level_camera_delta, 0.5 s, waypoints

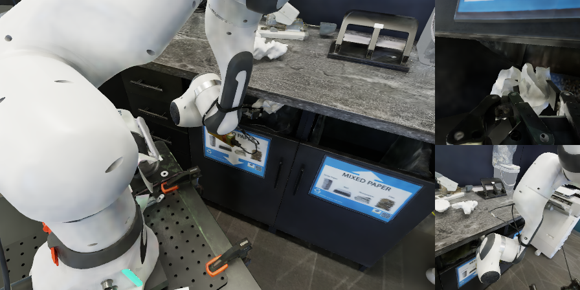R 144 569 768, 79 34 52, -60 21 77, 39. Camera 436, 0 70 71, 100 0 0

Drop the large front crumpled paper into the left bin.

R499500503501499500461
